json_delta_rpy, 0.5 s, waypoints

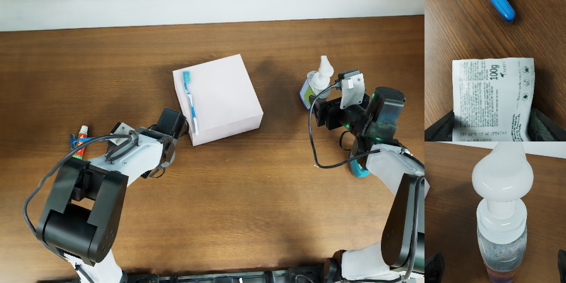R 434 -286 113, 83 24 -51, 28 -96 0, 86. L 333 213 20, 29 48 -83, 85 -53 -1, 51. Camera 22 29 899, 36 -2 -93, -5 -100 0

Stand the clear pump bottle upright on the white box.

{"right": {"position": {"x": 46.3, "y": 10.4, "z": -29.1}, "rotation": {"roll": 0.4, "pitch": 0.9, "yaw": -2.5}, "grip": 0.85}, "left": {"position": {"x": 21.6, "y": -23.7, "z": 85.5}, "rotation": {"roll": 5.5, "pitch": -3.5, "yaw": -4.3}, "grip": 0.10}}
